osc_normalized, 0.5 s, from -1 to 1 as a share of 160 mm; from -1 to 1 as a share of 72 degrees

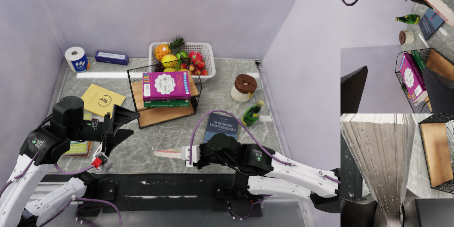R 100 -93 211, 28 76 -59, 89 3 46, 15. L 119 101 383, 1 -96 -29, -16 29 -94, 89. Camera -187 9 973, 51 -3 -86, -2 -100 3

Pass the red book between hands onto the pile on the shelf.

[0.124, 0.101, 0.516, 0.275, -0.383, 0.166, 1.00, 0.004, 0.000, -0.007, 0.005, 0.003, 0.002, -0.98]
